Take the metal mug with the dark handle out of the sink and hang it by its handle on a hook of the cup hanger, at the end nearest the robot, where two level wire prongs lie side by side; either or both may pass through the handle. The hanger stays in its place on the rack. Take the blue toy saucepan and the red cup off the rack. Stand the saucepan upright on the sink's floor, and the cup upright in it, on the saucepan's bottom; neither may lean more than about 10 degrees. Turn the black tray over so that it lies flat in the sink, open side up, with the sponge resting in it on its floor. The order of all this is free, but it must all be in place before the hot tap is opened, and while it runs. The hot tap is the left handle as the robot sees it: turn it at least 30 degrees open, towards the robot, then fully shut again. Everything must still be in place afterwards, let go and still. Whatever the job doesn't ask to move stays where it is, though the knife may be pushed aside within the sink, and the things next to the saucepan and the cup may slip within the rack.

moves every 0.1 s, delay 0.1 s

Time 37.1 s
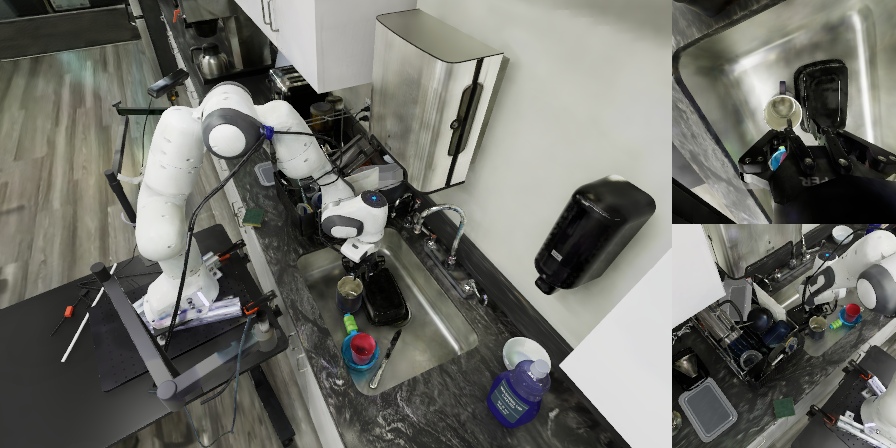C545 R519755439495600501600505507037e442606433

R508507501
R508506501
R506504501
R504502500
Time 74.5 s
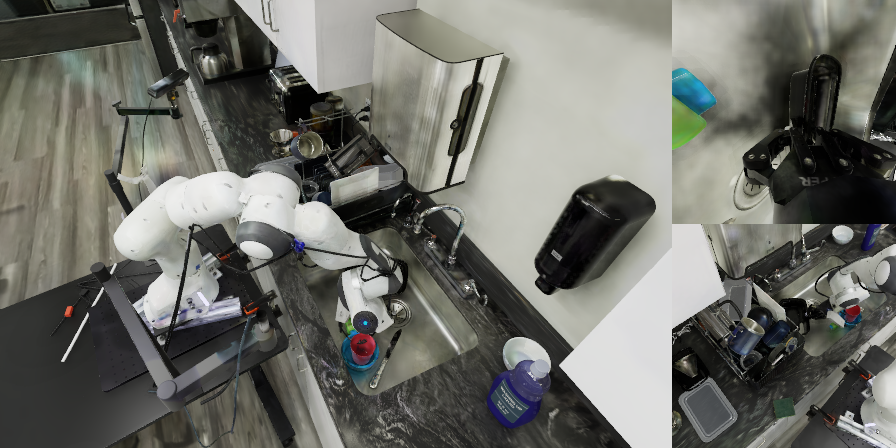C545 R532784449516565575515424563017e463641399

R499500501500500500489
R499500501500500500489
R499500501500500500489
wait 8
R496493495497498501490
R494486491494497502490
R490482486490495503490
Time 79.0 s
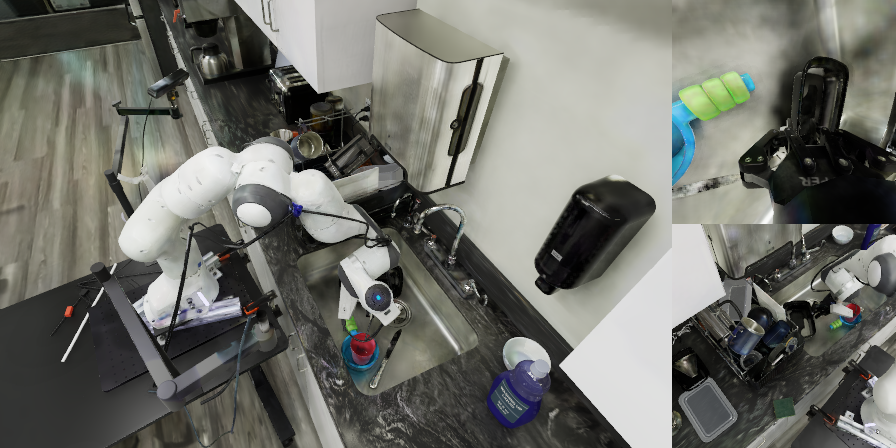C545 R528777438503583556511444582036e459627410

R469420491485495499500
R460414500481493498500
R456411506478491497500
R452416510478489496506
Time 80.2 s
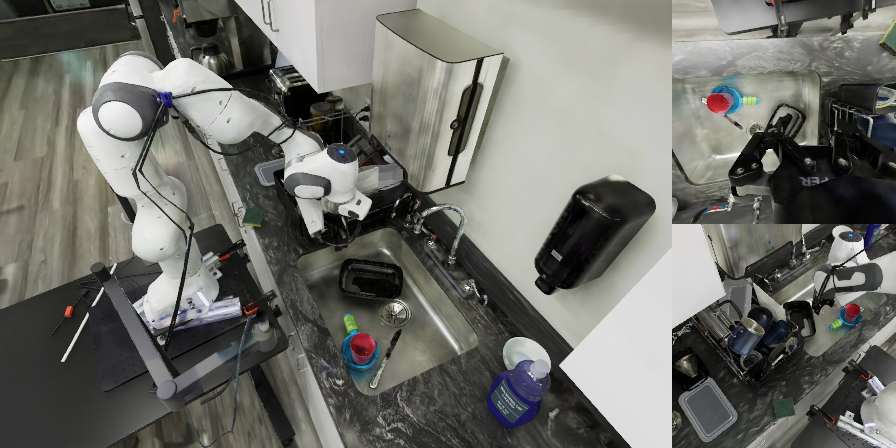C545 R495714446496600509464490593075e398586422

R435461539491471495507
R435482546494470496507
R436498551496469496500
R437511556499467497500
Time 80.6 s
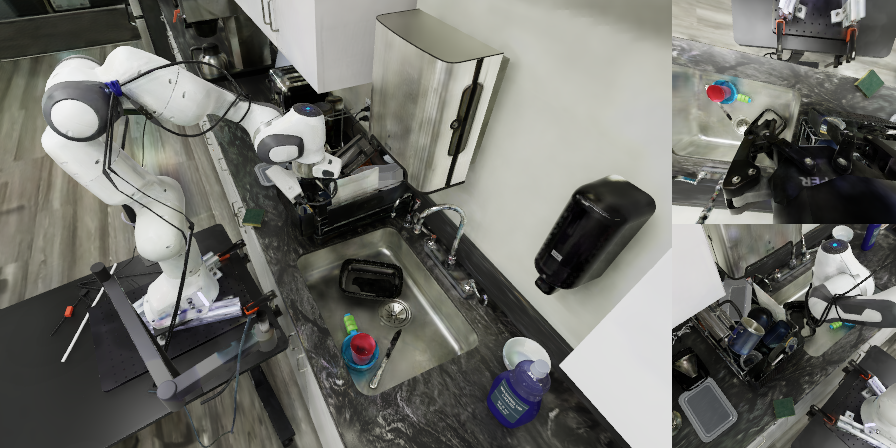C545 R476702459497600499440500580088e377586419

R437519560501466498500
R438521564503466499500
R438522567504467500500
R438522568505467500500
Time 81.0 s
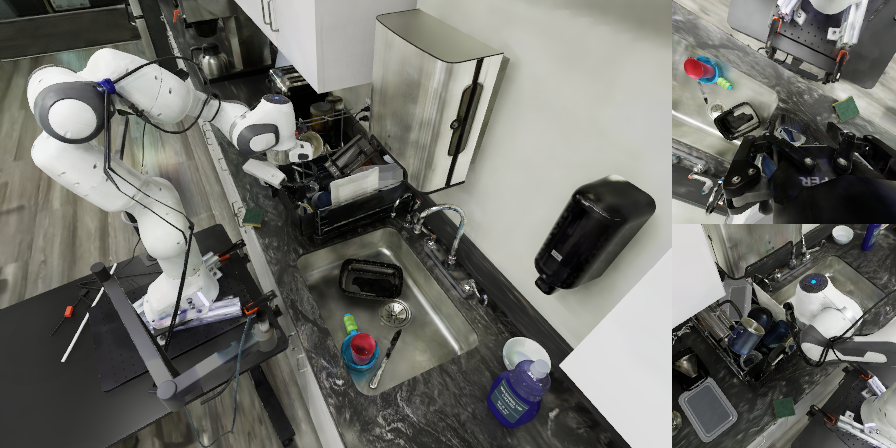C545 R456707476499600495418502557088e371587416

R439522569505468500500
R444529563505471501500
R448537557504474502500
R457549545504479503500
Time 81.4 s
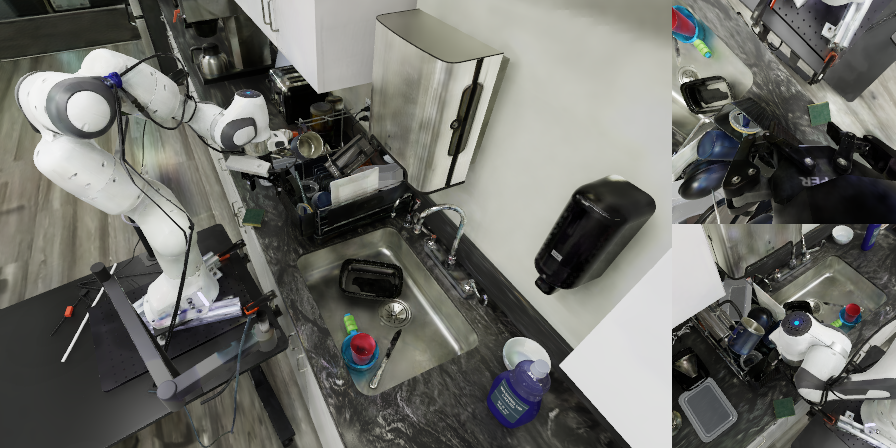C545 R438712494503600497405504531088e372587416

R463557536503484504500
R467562529503487505500
R469563525502489505500
R473556521502491504500
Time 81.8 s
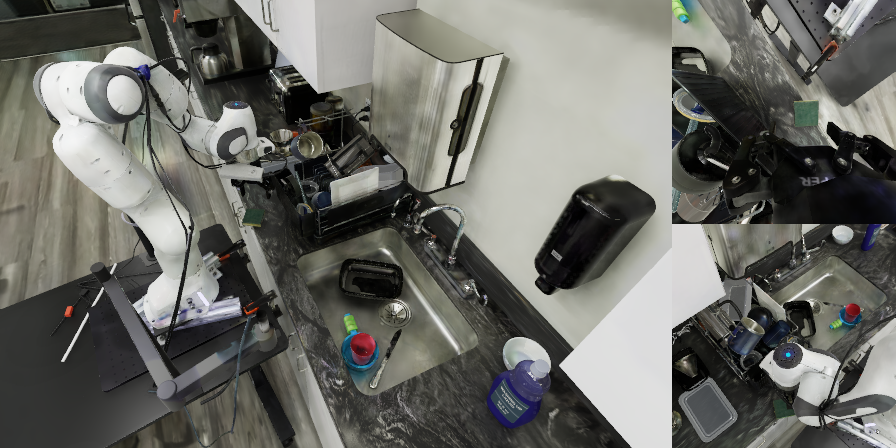C545 R428726503503600498401503516088e381586425

R477548519501493503500
R485532514501496502500
R492518512502497501500
R497507511
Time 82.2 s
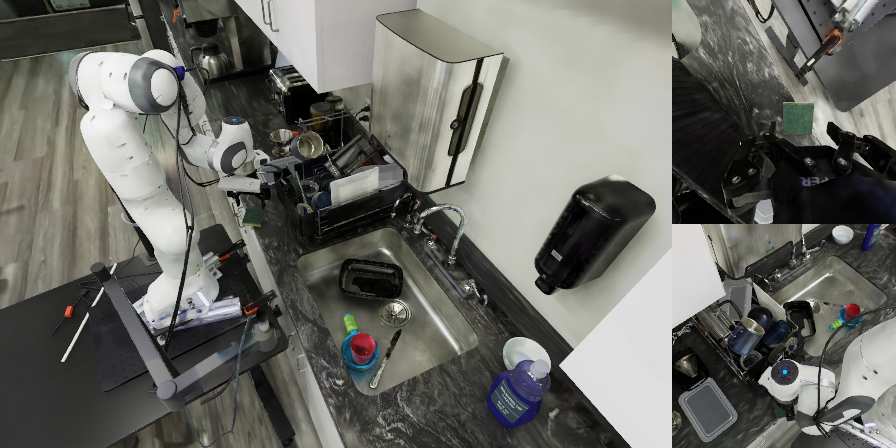C545 R421739505500600498401500510088e392586436

R500501511
R501500511
R500500510
R500501508
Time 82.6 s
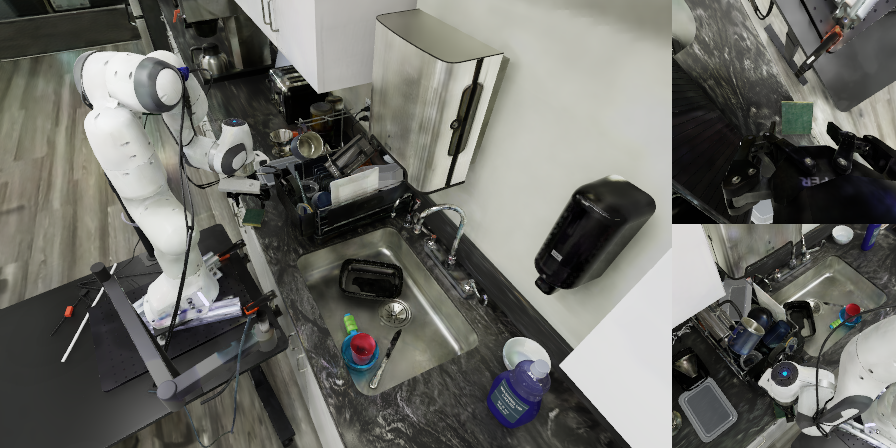C545 R421740506500600499400500509088e393587437

R501502505
R501503503
R501503501
R500502501
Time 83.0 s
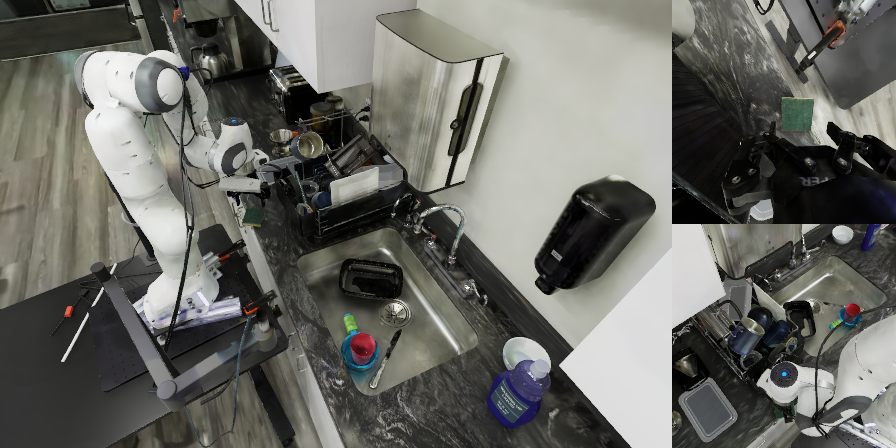C545 R421740508501600500400501509088e393587438

hold
hold
hold
hold
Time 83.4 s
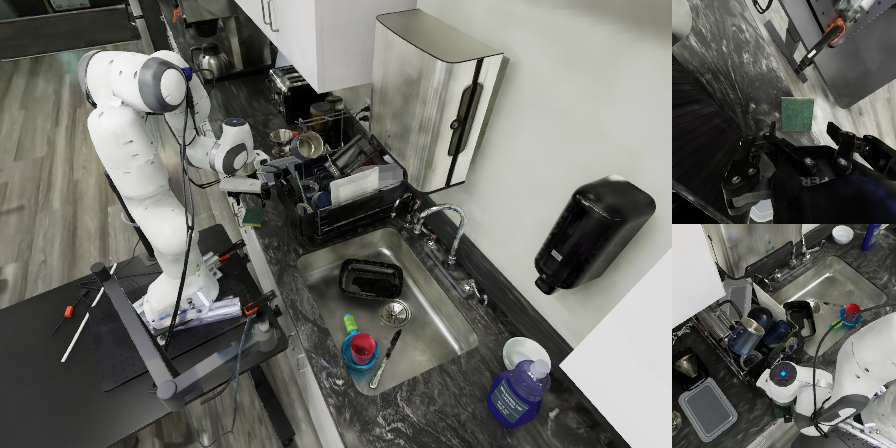C545 R421740508500600500400500509088e395587439

hold
R499510499
R499520499
R499527499
R498531498
R498530498499503502500
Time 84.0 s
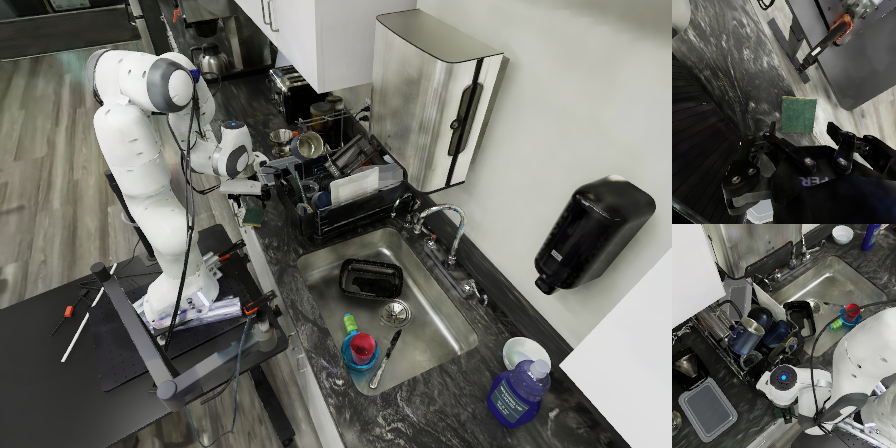C545 R421744508502600500400502506088e399588441

R500528499499503502500
R500525501500503502500
R499524502
R498517502
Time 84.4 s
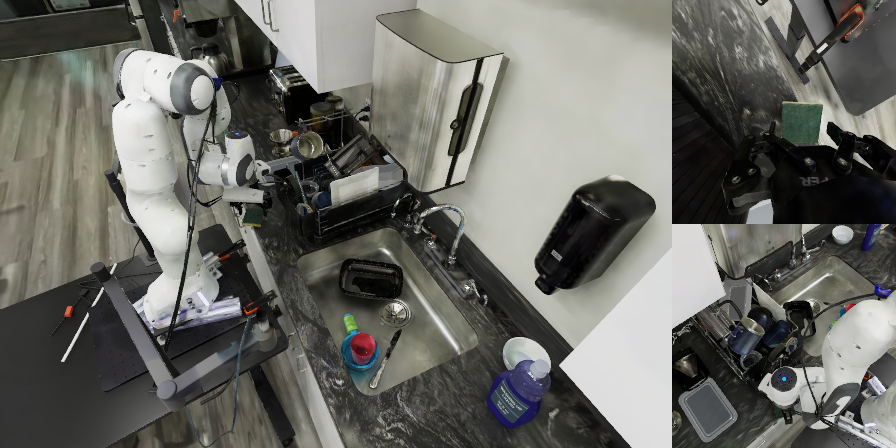C545 R421752508500600500400500507088e407592447

R497510501
R498504502499501500460
R499501501499501499460
R500500500499501499460
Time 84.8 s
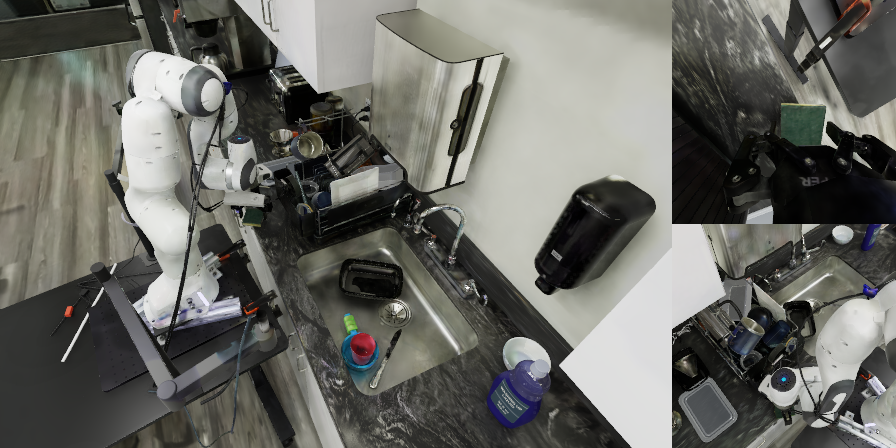C545 R421755508499600500400499508078e411594451

R500500499499501499460
R499500499499501499460
R500500498499501499460
R500500498499501499460
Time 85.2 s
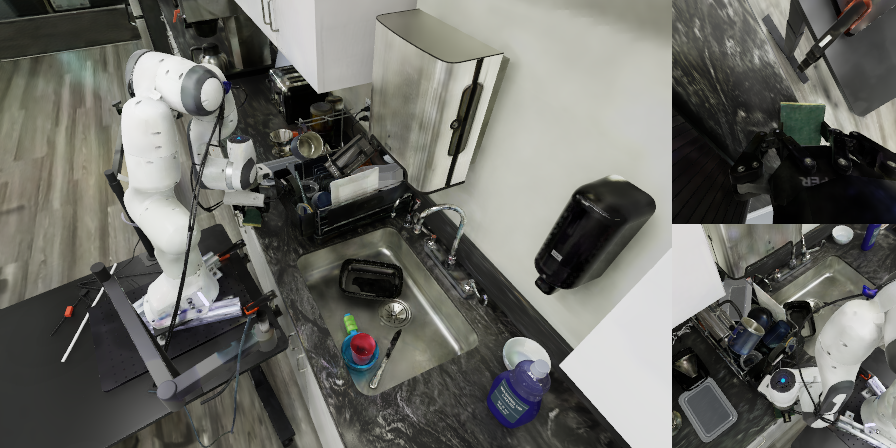C545 R421755508499600500400499508065e410594451

hold
hold
hold
hold
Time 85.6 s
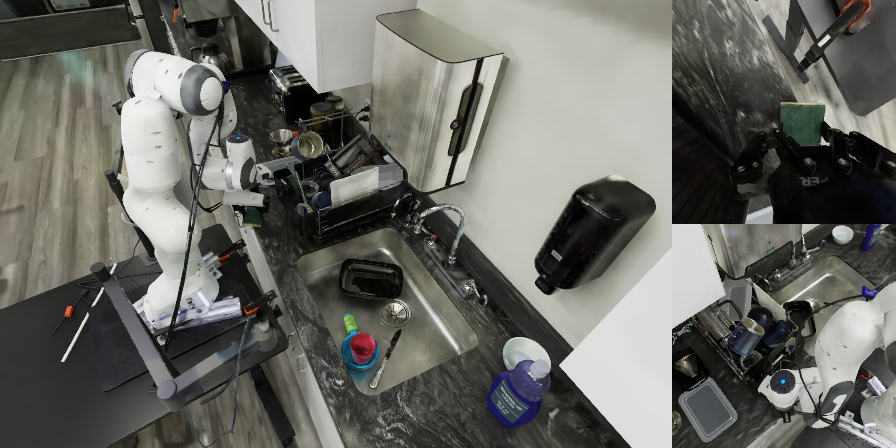C545 R420755508500600500400500509065e410594451

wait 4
R500488499
R500477499
R503466499
R507459498
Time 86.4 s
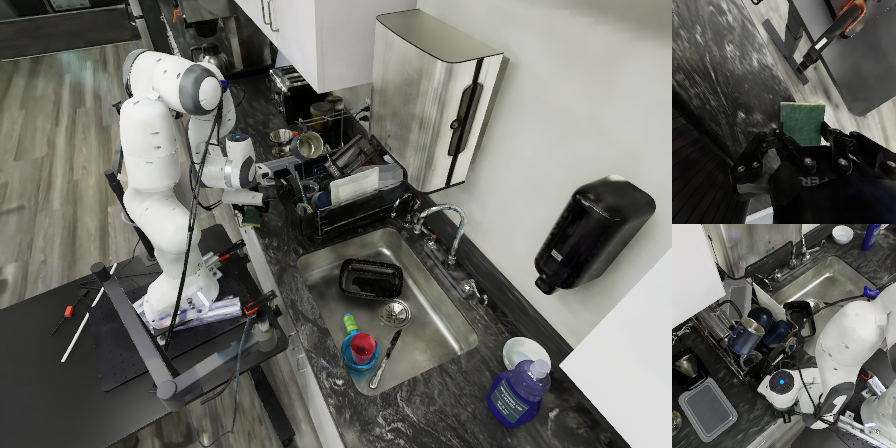C545 R420754508499600498401500510065e408593450

R513453493502498499490
R517450488503498499490
R522440483503498499490
R527430479503499498490
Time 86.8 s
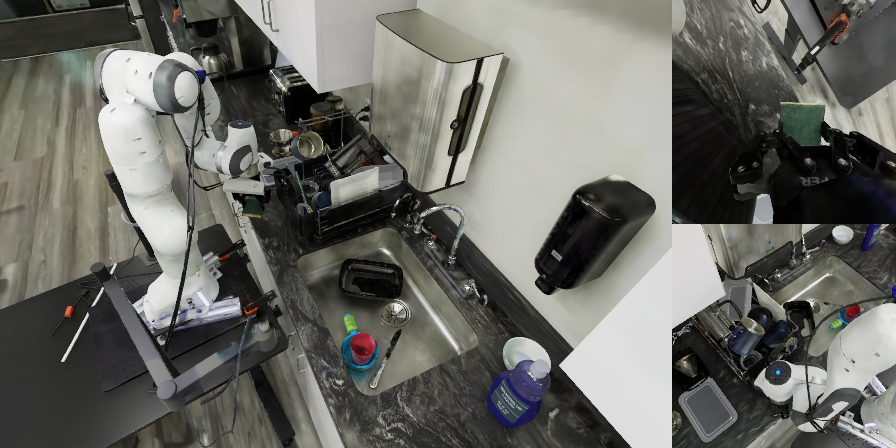C545 R423742509498600498401498510065e398588440

R533424474503499497490
R538423470504499497490
R544434460503499498490
R549447452503499498490
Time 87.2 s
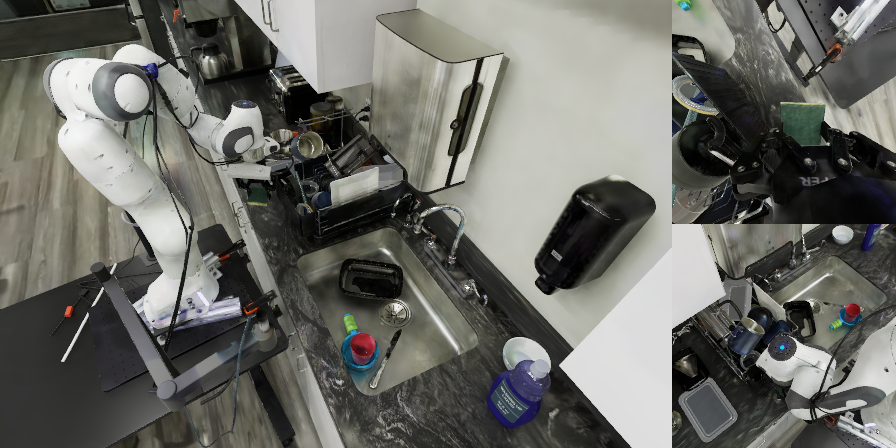C545 R433722502500600497401500510065e381586425

R554461444502499498490
R558472438501499498490
R560477433499499497490
R560479433499498497490
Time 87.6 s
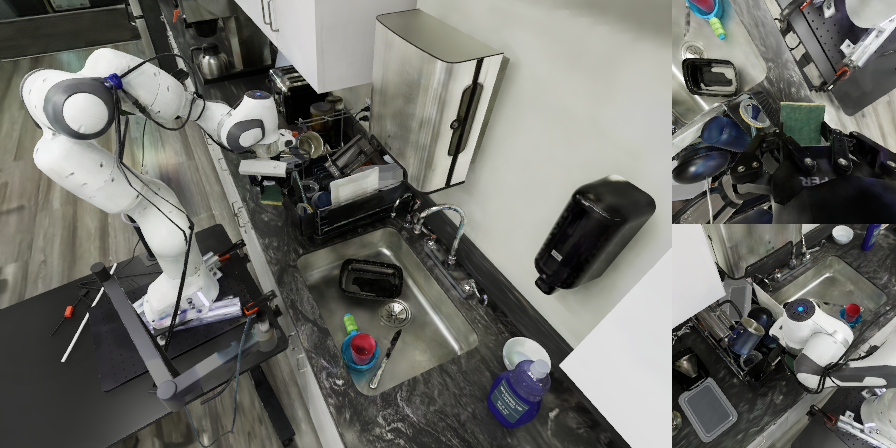C545 R449709486501600497401502512065e372587415

R560478434498498497490
R560476436498497497490
R562481444499497498490
R563487450501497498490
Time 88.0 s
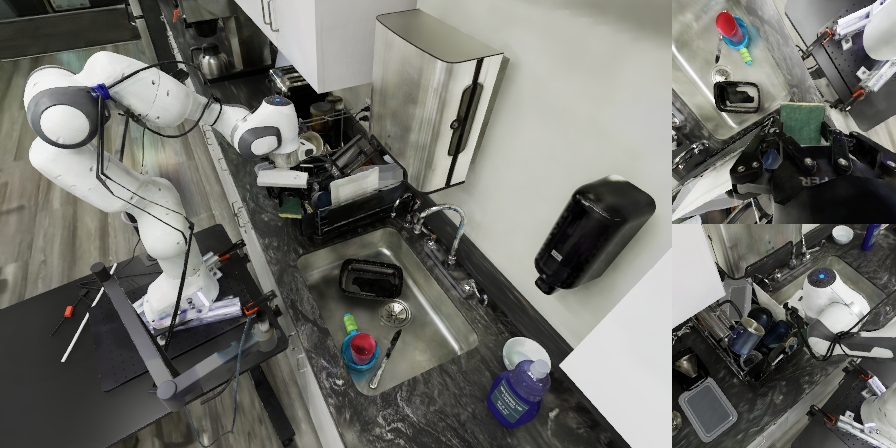C545 R467704465504600494401505513065e371587414

R565504463503497500490
R568521474504497502490
R571542489506497503490
R574558499508497504490
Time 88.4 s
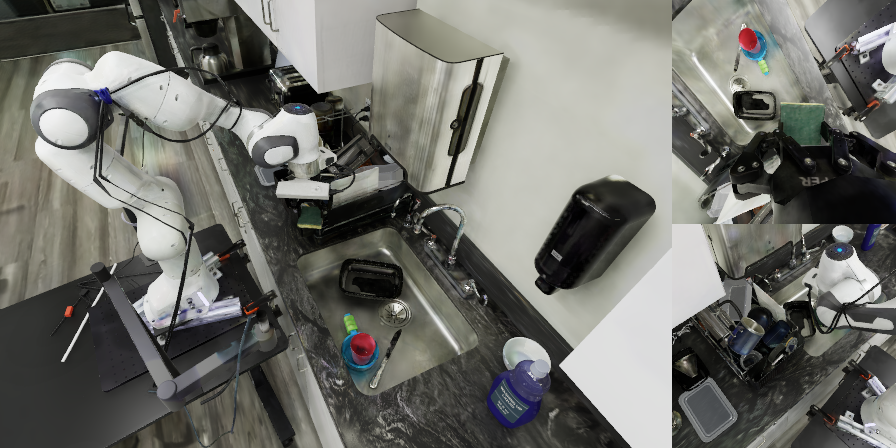C545 R482702452506600497401506513065e378586416

R575568506509497505490
R575572510511498506490
R576573511512499505490
R577572511512499505490
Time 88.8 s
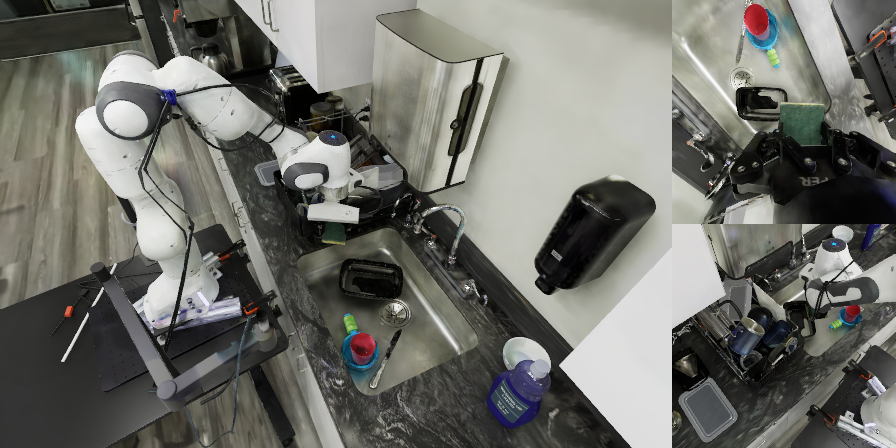C545 R500719452501600504401501513065e404587424

R572574510511499503490
R567576510510499502490
R554579513508499501490
R544581516507499500490
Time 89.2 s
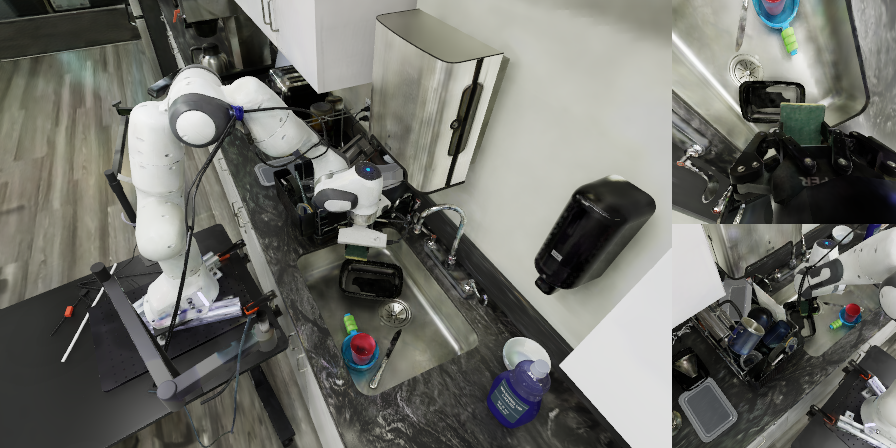C545 R517739454497599512401495513065e430597431

R535579517506499499490
R529575517505499499490
R525563514505500498490
R522552511505500498490
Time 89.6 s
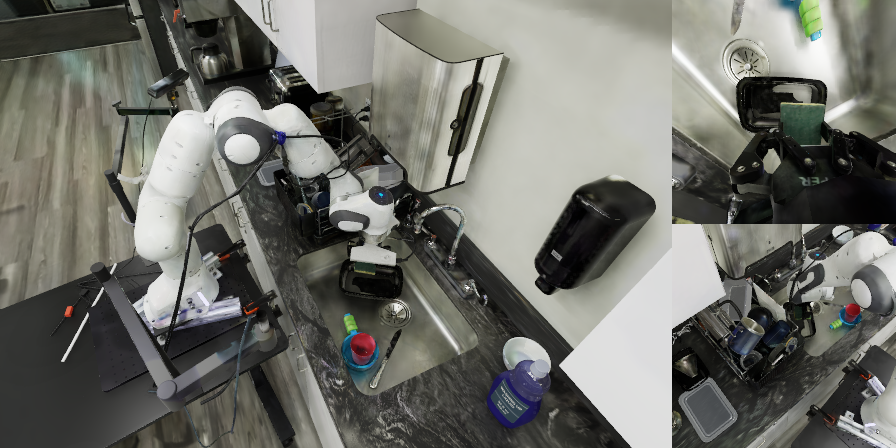C545 R524760457495599513401493512065e447611435

R518533508505500498490
R514518506505500498490
R512508504505500497490
R509503504505500497490
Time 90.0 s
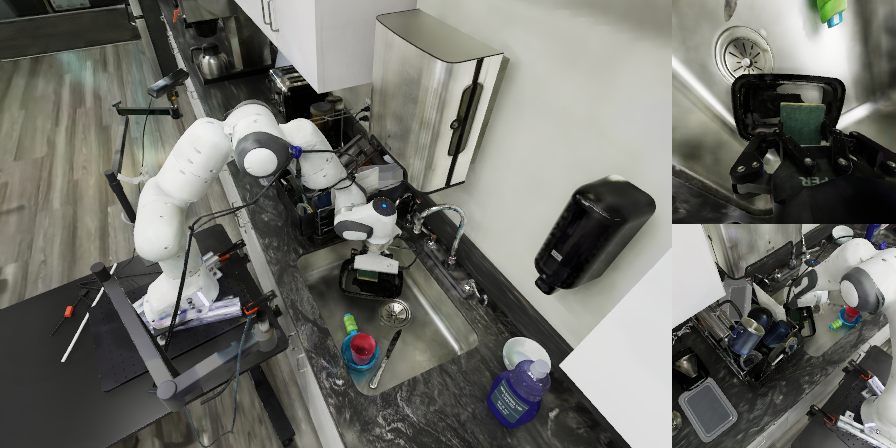C545 R527770458495599513401493512065e453619436

R507503504505500498490
R506504503505500498490
R505504502504500498490
R504504501
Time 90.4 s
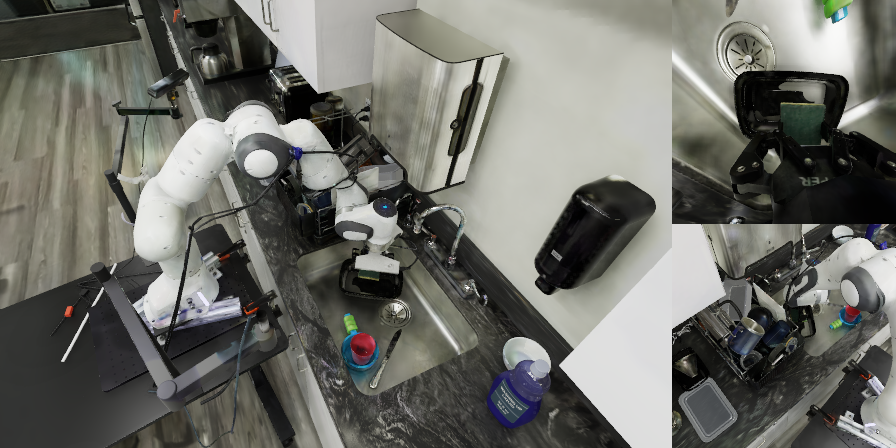C545 R528770459496599515401494512065e454620436

R502504501
R501503501
R501502502
hold
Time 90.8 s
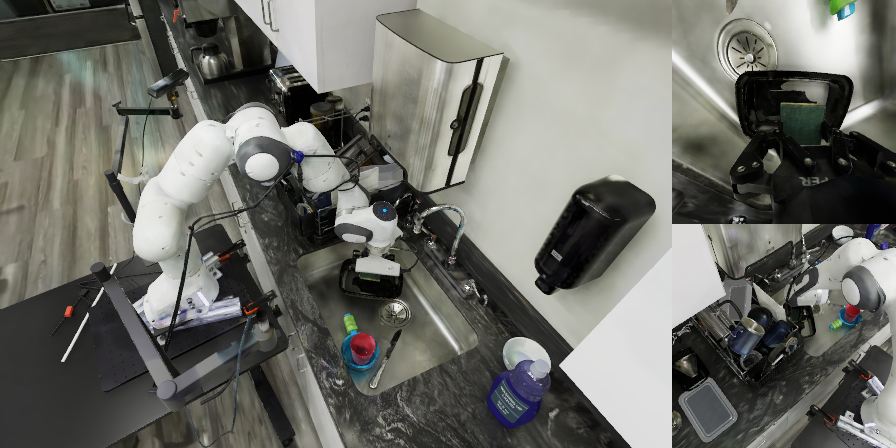C545 R529771459497598517401495512065e455620435

hold
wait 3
R499513498
R500527496499501501490
R500540496
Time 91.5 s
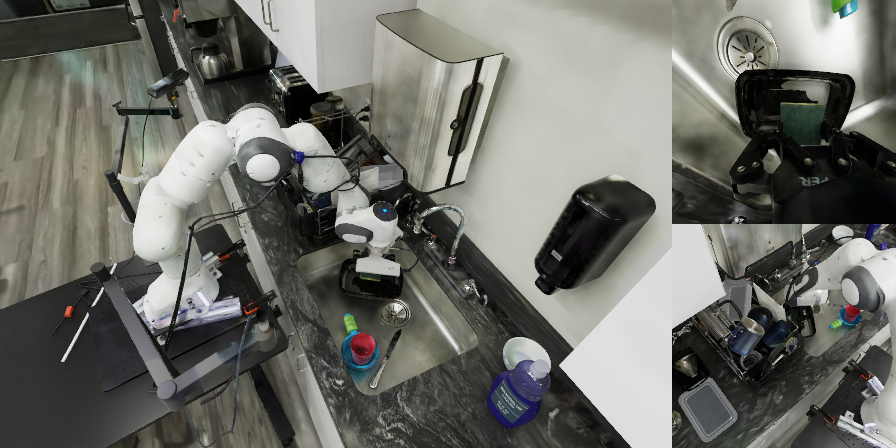C545 R529772459497598517401495512065e455622435

R502549497
R503545498
R504538500
R504523501
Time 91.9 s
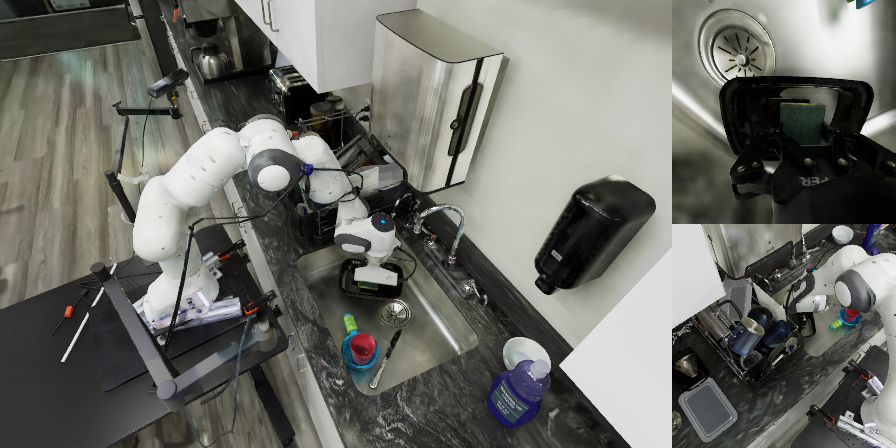C545 R528784458496599516401494513065e460629436

R505510501
R504501501502501499524
R503497501501500499524
R501497500501500500524
